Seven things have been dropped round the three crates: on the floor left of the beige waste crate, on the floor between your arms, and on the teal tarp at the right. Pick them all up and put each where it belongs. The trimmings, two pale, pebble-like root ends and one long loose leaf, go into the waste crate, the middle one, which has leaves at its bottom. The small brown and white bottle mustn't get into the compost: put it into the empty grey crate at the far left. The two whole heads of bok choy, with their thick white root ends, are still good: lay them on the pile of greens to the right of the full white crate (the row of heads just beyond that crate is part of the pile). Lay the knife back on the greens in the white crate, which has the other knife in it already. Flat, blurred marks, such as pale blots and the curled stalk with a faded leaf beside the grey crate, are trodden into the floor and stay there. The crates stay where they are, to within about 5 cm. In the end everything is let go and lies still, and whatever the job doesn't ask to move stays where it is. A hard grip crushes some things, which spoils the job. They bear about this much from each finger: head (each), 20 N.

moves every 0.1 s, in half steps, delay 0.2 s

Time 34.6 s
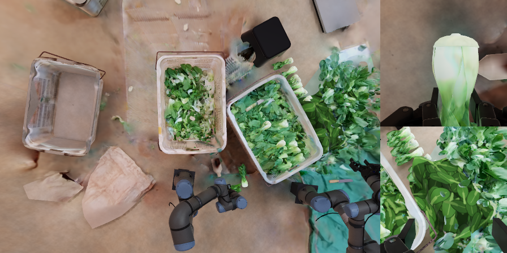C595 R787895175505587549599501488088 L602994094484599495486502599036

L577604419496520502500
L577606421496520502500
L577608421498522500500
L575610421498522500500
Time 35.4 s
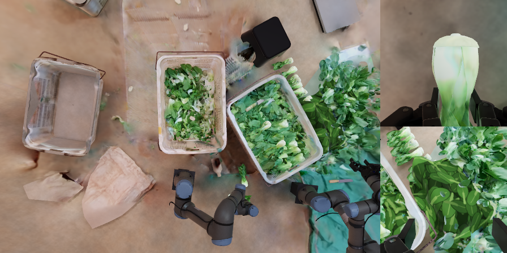C595 R787895175505587549599501488088 L631999065482598497511505599036

L509568489
L496538502
L496518500
hold
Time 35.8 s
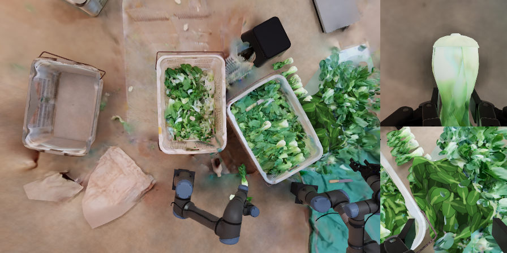C595 R787895175505587549599501488088 L634999061482598497515505599036

hold
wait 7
L500500502500500502530
L500500500500500500530
L500500500500500500530
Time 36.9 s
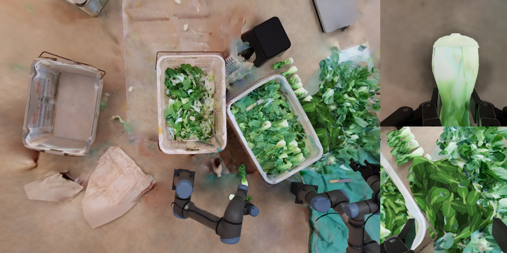C595 R787895175505587549599501488088 L634999061482598497515505599037

L500498500500500500518
L500498500500500502506
hold
hold
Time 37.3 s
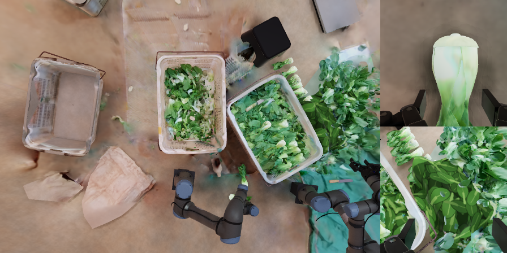C595 R787895175505587549599501488088 L634999061481598497515505599067

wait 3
L504468500
L506436501
L490406521502516502500
L471400542504530504500
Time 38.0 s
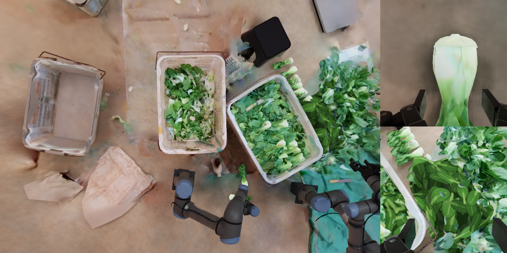C595 R787895175505587549599501488088 L635999061481598497515505599067

L447412565509550507500
L440426573513560509500
L433446578515568510500
L434454576515568510500
